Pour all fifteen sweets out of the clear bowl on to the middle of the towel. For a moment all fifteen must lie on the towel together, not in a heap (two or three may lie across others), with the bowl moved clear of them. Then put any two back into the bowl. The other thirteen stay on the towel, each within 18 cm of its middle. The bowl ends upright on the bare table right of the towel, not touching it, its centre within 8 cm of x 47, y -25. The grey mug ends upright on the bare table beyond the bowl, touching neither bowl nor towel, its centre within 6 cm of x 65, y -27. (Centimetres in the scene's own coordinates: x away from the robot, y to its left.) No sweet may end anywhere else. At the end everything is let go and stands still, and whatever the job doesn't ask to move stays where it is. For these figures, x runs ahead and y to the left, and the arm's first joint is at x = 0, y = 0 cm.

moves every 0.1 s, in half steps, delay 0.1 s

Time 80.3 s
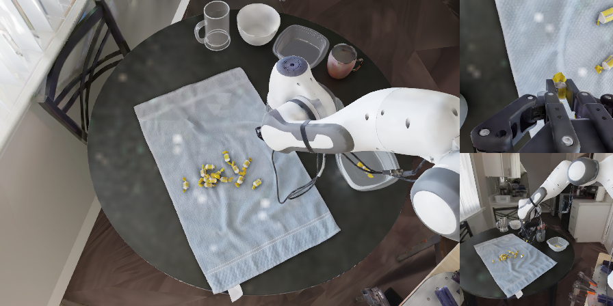C563 R538756390502600499402501478015e594629306

R586474465
R592476464
R577478467
R580480467502504503490
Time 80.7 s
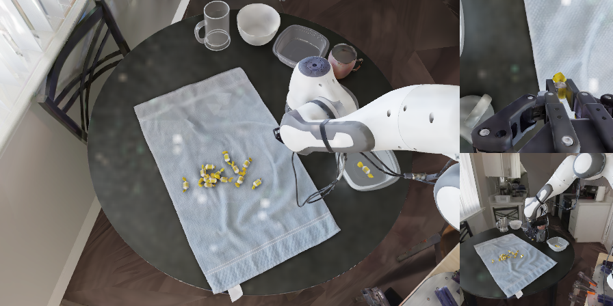C563 R550754387502600498403502478015e599622304

R583482468503504505490
R592484466503504505490
R578484471503504505490
R581486472503504505490
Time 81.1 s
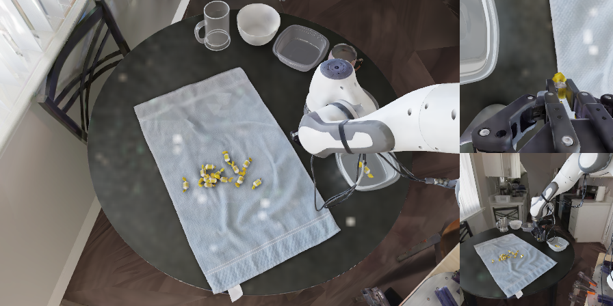C563 R562753384502600498403502478015e604617302

R583486472503504505490
R592490471503504505490
R576490472503504505490
R579490473503504505490
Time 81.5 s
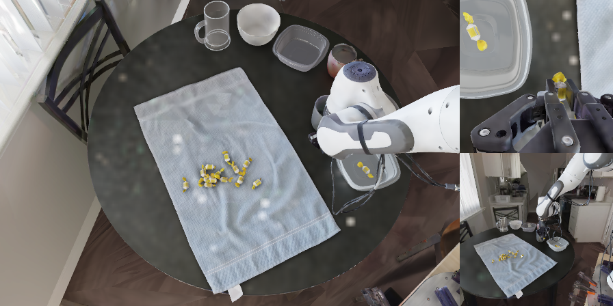C563 R575753382502600498403502478015e610613299

R581490472503504505490
R591490472503504505490
R576490475505504504490
R571508476505504504490
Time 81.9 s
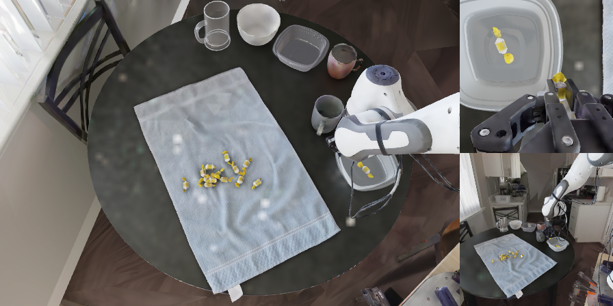C563 R586753380502600497403501477015e613611298

R569526475505504504490
R567540477505504504490
R553534482505504504490
R535542490503506505490
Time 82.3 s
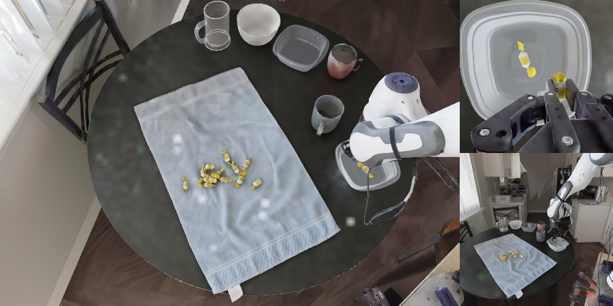C563 R596757377502600498403501477015e616610298

R515544497503506505490
R506548501505504504490
R501548502505504504490
R502542503505504504490
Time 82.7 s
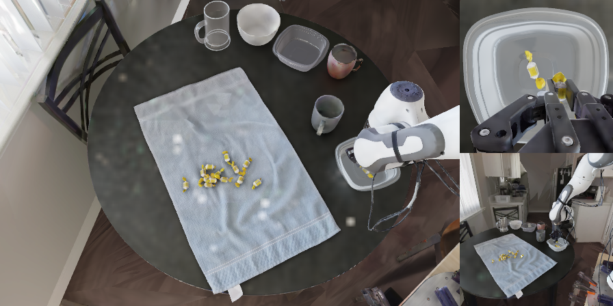C563 R599762375501600497403501477015e617612301

R501534504505504504490
R500528507505506504490
R501524509504506502490
R501522509504506502490
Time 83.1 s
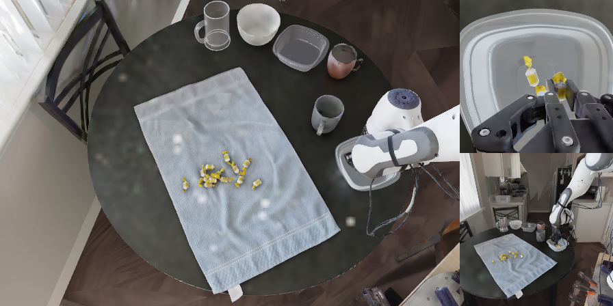C563 R599768374501600498403501477015e616615304

R501522512504506502490
R499518513505506504490
R500514514505506504528
R500510514505504504528
